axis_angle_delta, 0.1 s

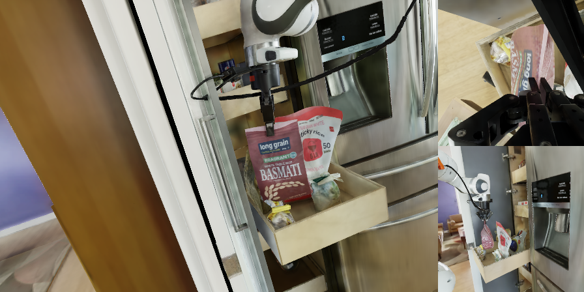R 498 164 245, 4 16 -99, 57 -81 -11, 3. Camera 87 691 447, 74 -61 -29, -68 -68 -28

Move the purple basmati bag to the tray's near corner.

position: -2.2 -1.5 0.0; rotation: 0.09 0.09 0.99 5.0; gripper: 0.0
